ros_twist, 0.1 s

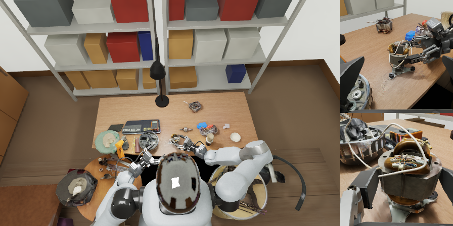R 456 -32 222, 59 78 -19, 79 -61 -1, 68. L 343 81 328, 68 -70 -21, -72 -70 0, 98. Camera -100 24 1556, 50 -2 -86, -5 -100 -1

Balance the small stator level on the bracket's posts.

right_twist: {linear: {x: 0.005, y: -0.019, z: -0.038}, angular: {x: -0.01, y: 0.00, z: -0.03}}
right_gripper: {position: 0.027}
left_twist: {linear: {x: 0.000, y: 0.000, z: 0.000}, angular: {x: 0.00, y: 0.00, z: 0.00}}
left_gripper: {position: 0.098}
